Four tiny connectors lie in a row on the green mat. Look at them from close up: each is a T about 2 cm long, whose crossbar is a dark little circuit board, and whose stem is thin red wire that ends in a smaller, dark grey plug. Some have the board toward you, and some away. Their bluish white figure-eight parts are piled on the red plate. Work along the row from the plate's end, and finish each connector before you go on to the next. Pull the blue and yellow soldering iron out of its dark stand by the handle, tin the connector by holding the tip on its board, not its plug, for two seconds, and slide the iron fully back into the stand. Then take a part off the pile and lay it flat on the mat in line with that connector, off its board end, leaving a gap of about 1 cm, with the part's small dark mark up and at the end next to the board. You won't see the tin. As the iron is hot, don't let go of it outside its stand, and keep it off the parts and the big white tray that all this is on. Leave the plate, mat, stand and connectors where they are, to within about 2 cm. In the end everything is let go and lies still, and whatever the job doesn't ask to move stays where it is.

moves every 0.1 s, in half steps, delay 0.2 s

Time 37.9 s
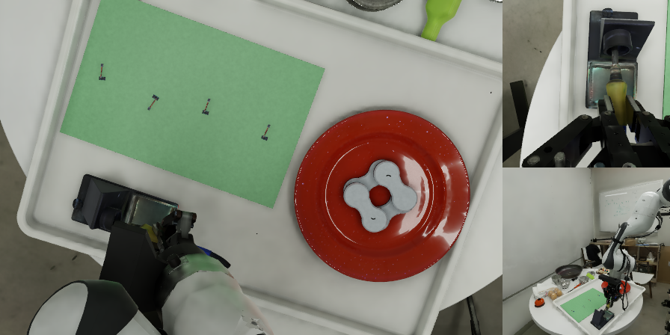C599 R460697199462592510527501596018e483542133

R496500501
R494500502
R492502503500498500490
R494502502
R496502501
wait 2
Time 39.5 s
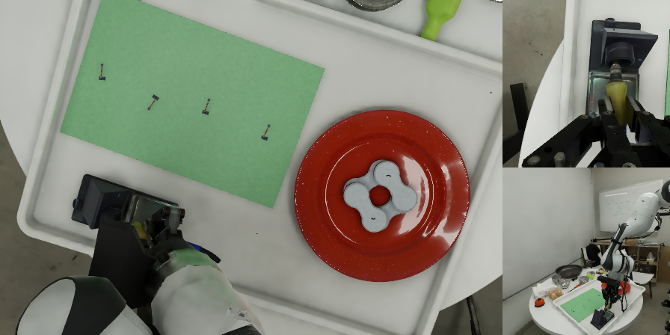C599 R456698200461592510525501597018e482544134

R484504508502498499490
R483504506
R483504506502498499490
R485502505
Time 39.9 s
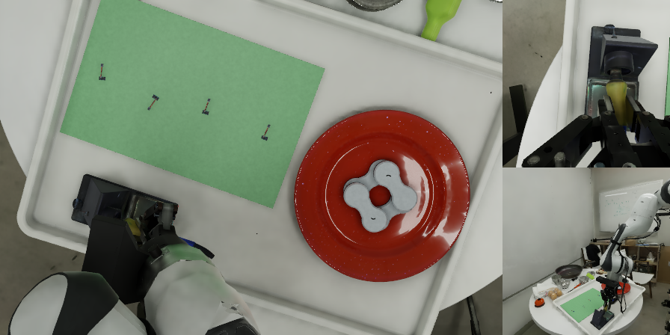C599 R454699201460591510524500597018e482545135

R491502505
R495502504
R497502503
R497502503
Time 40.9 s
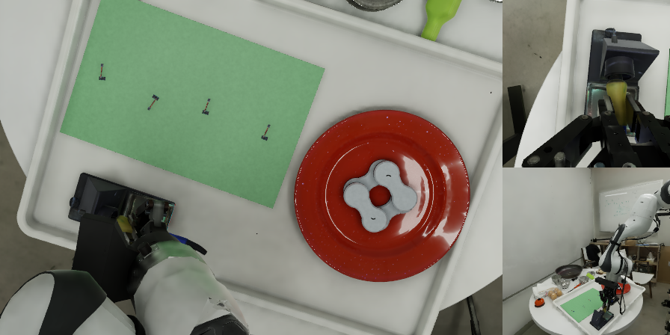C599 R452699202460591510523499597018e481545135

hold
R500502500499500503537
R500502500499500503537
R500502500499500503536
R500500500501500502527
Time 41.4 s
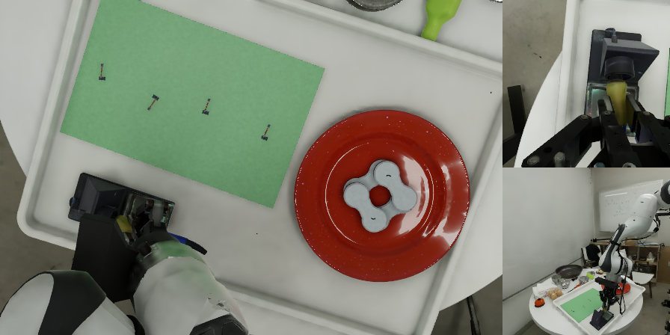C599 R452699202460591510523499597023e481545135

R501496502501500502518
R501496502501500502510
R501496502
R500496500
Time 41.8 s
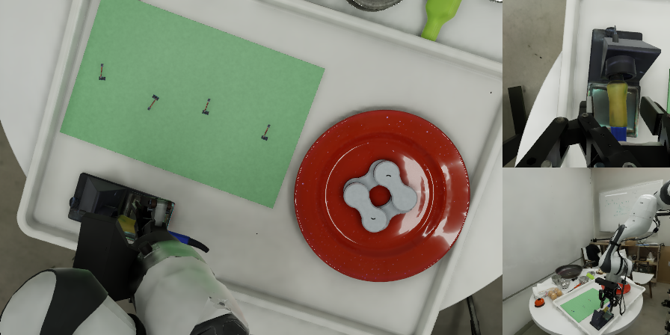C599 R452700202460591510524500597054e481546135

hold
hold
hold
hold
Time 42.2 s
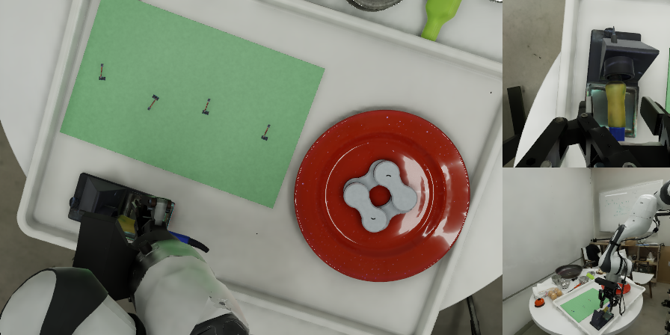C599 R452699202460591510523499597055e481546135

hold
R506486498
R511476496
R525448493
R541420490499502498500
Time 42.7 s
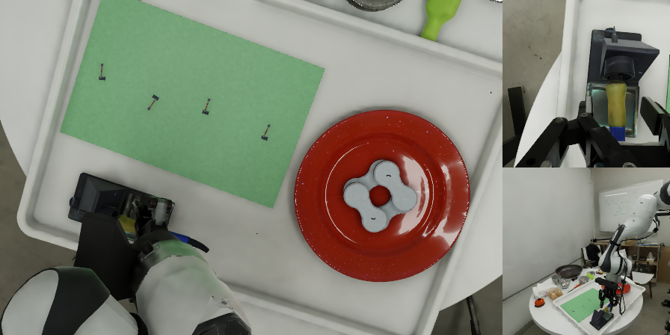C599 R452699202460591510523500597055e481545135

R579414484497510491500
R613418478495520485500
R639444473491530480500
R649470472487536477500
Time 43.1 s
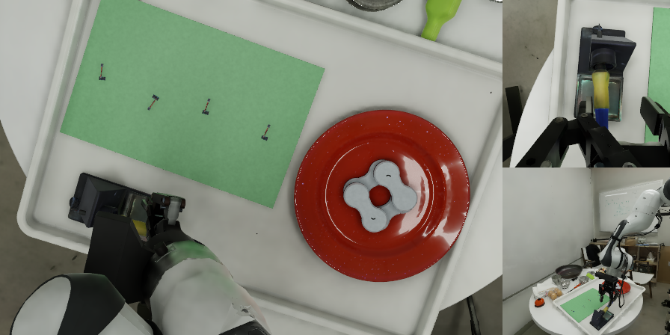C599 R459692204461591512526498597055e482541132

R653490475485540476500
R652500479482542474500
R650502484482542474500
R647504490482542474500
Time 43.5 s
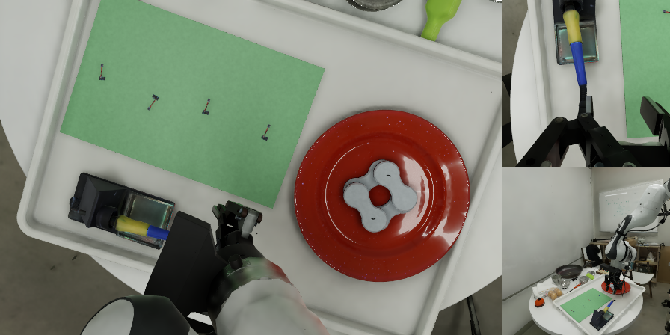C599 R482687203472595514542499591055e485536127

R646506492480542475500
R646510498480542475500
R644514505479542476500
R643516512479540478500
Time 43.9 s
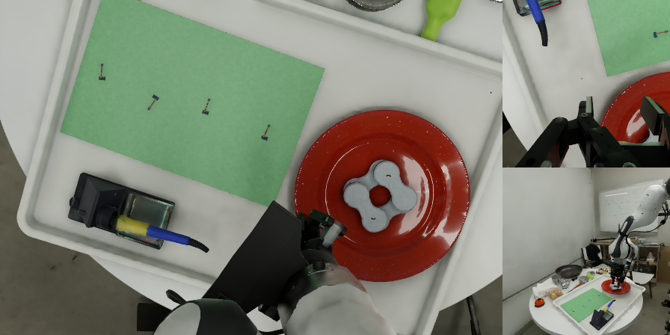C599 R506687202485598511560500580055e486536127

R624530515482536479500
R607544515483530483500
R571558513486520486500
R543568512490512489500
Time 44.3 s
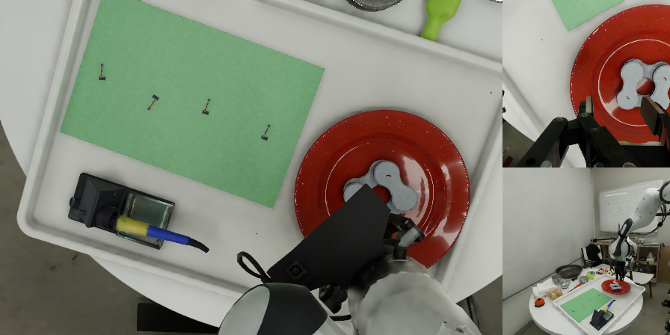C599 R527688201494600505575501566055e486540131

R522560513493506492500
R511548513495504493500
R505530515498504494500
R502518516
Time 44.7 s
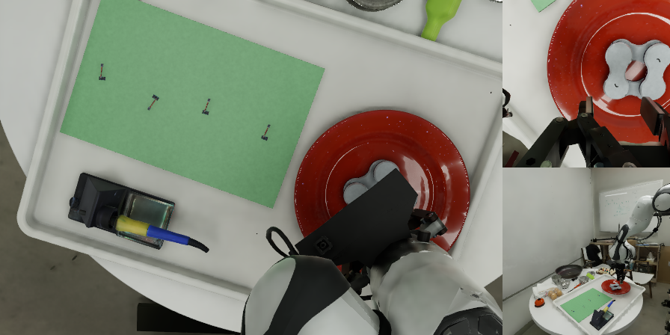C599 R534695201498600500579501562055e486547137

R501512515
R501510515
R500510513
R500510513
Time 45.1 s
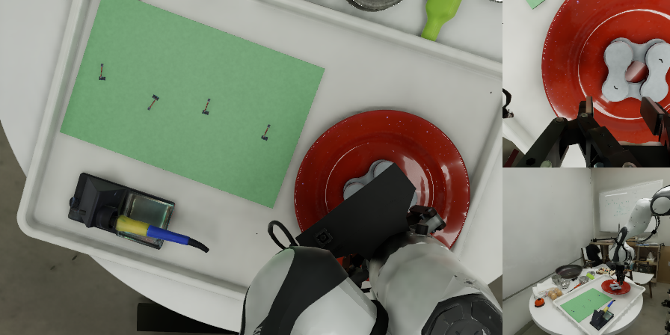C599 R534698201499600499579501562055e486549138

R500512513
R500512511
R500510511
R502508510
R503506509
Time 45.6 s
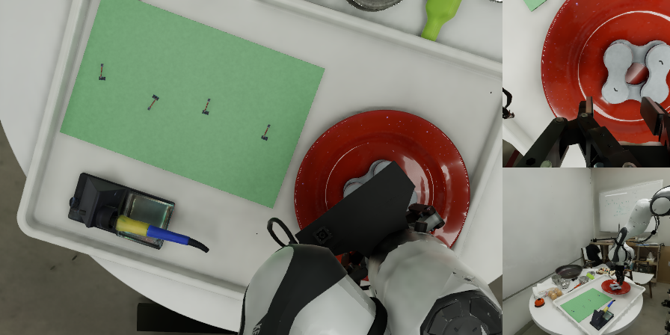C599 R534698202499600499579502561055e486550139

R503506509
R502504506
R501504504
hold
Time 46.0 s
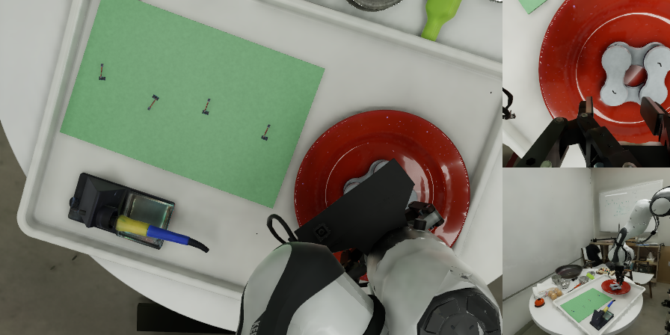C599 R534699203499600500580501560055e486550139

hold
hold
hold
hold
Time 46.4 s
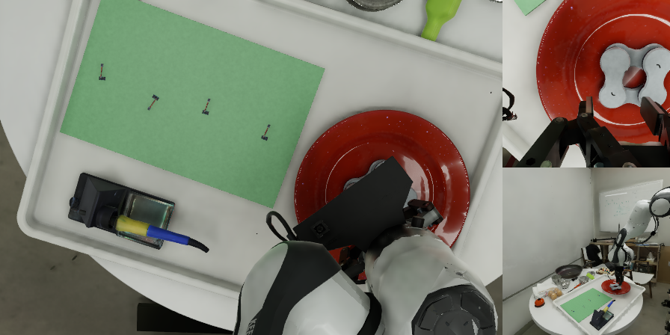C599 R534699203500600500580500560055e486551139

hold
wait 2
R497506499500500500490
R498514501500500500490
R496524501500502500493
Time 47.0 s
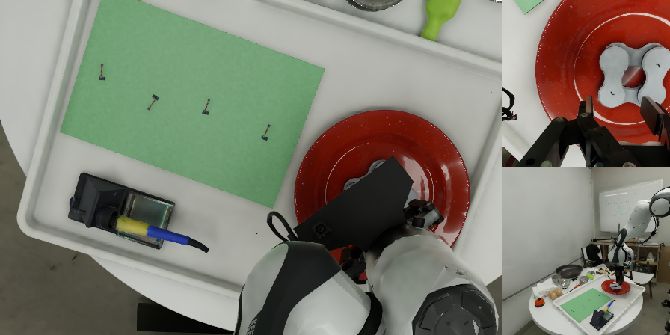C599 R534699203500600500580500560053e487551140

R499530503
R499532504
R501530504
R502526506
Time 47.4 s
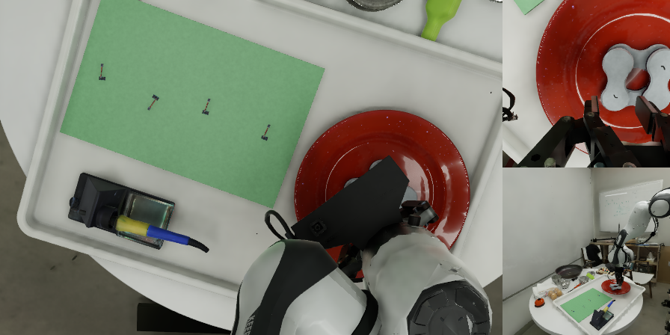C599 R534702203500600499580500560045e487552140

R500524506
R500520506
R500516506
R499514504
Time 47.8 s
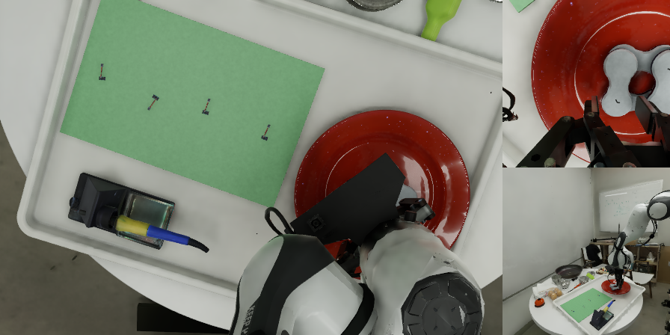C599 R534705203501600499580500561045e487555142

R499510504
R499508504
R498506505
R498504505
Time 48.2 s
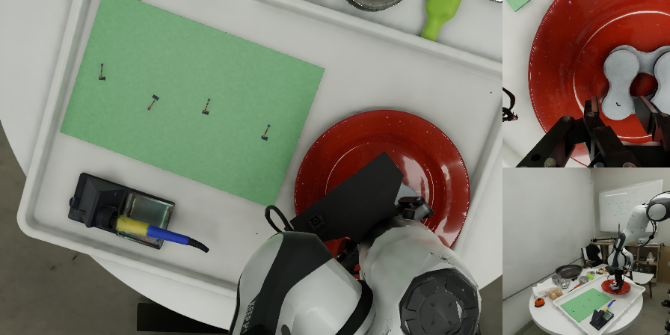C599 R534707203501600499580500561045e488556142

R498504505
R499504504
R499504503
hold
hold
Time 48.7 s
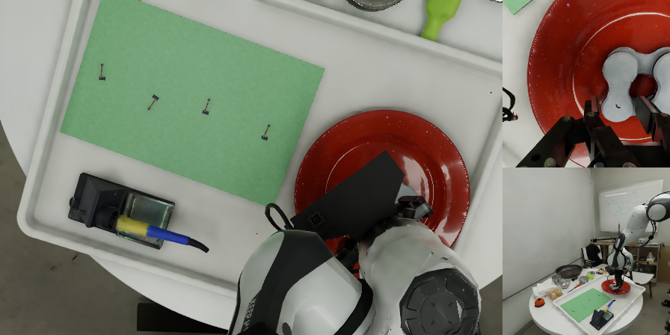C599 R534707203501600499580500559045e488556143

hold
hold
hold
R500498500500498500460
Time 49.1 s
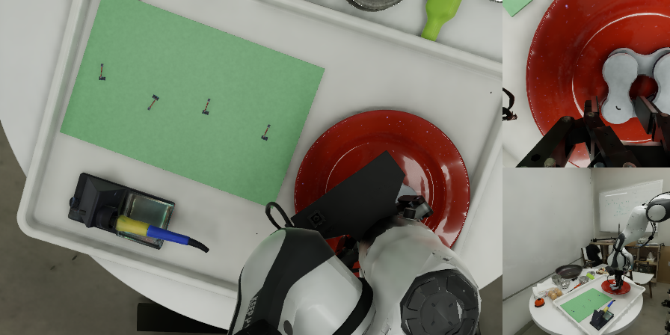C599 R534708204500600500581500559045e488557143

R500498500500500500460
R500498500500500500460
R499498498500500500466
R499498498500500500466
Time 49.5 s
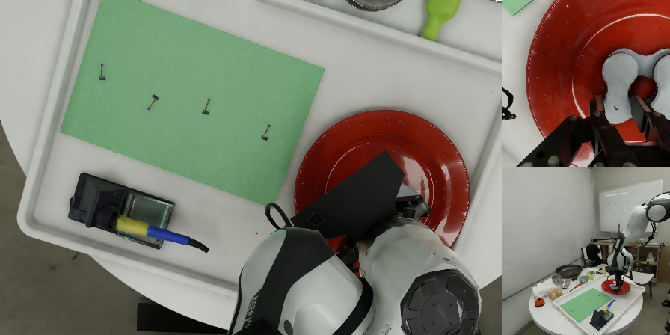C599 R534708204500600500580500560035e488557143

R499498498500500500466
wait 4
R499486498
R499476498
R499444498
R497412499500498500490
R472398504498464501490
R444396505494432502490
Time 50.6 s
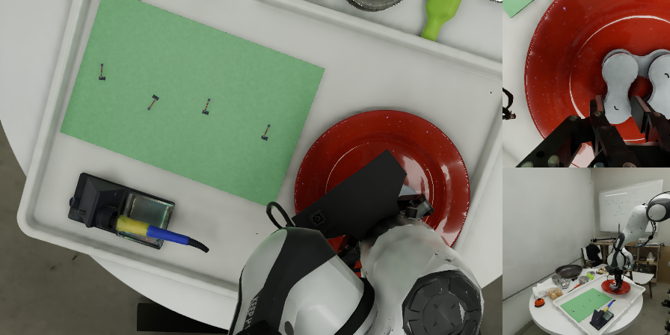C599 R534705205501600501580499560034e487555142

R420424508494400502490
R408454510494382502490
R403480509494372500490
R407494512494368500490
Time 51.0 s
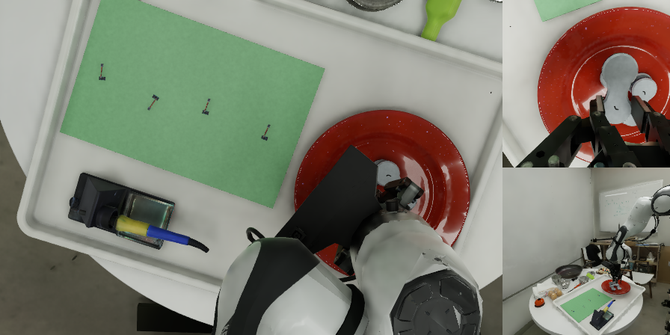C599 R526693211501600503549497587034e485548138

R412500517494366500490
R420498525496364499490
R424496532497364499490
R426494537500364500490
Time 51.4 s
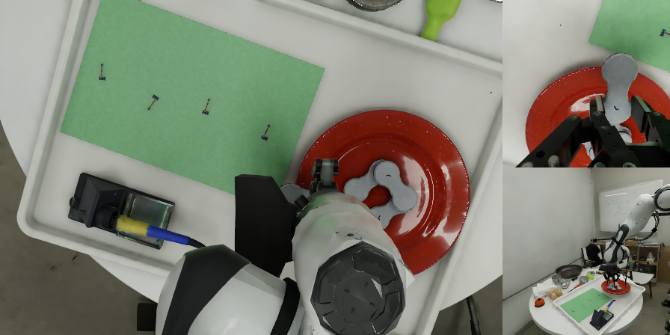C599 R513693213500600500492500600034e484547136

R429500538500370500490
R431506538499374498490
R448532532499398498490
R463560526499418496490
